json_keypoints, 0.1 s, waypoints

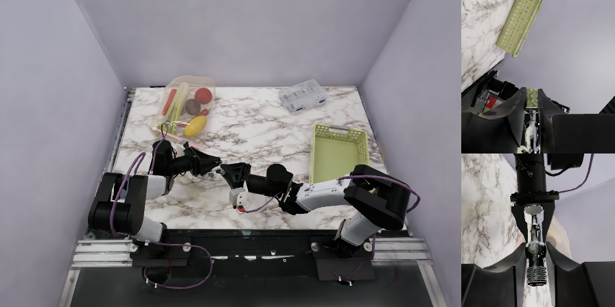R 209 88 176, 24 97 -6, 46 -6 89, 24. L 266 121 147, 43 -88 -22, 46 0 89, 16. Camera -172 63 918, 52 0 -86, 0 -100 -1
{"right": {"points": [180.1, -28.4, 182.8, 198.5, 89.3, 156.6, 218.5, 86.6, 195.4]}, "left": {"points": [214.5, 226.2, 173.7, 274.0, 120.9, 163.1, 257.1, 120.9, 131.0]}}

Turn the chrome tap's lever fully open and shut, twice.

{"right": {"points": [179.8, -26.5, 184.0, 206.8, 90.4, 173.9, 215.9, 88.2, 191.6]}, "left": {"points": [215.9, 226.6, 179.9, 272.8, 121.4, 165.8, 264.1, 121.0, 147.8]}}
